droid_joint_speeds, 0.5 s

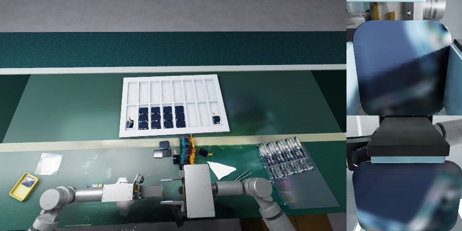R joints 118 -99 68 62 93 -66 -88, 346 -1 189, -1 100 -1, -100 -1 1, 59. L joints -96 -98 111 -86 -83 68 -6, 346 19 195, 1 -100 0, 1 0 100, 37. Camera 342 -12 770, 43 -4 -90, -3 -100 3

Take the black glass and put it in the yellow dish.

[-0.01, 0.16, -0.01, 0.17, -0.04, -0.05, 0.12, 0.28, 0.00, 0.16, -0.05, -0.12, -0.02, 0.07, -0.16, 0.58]
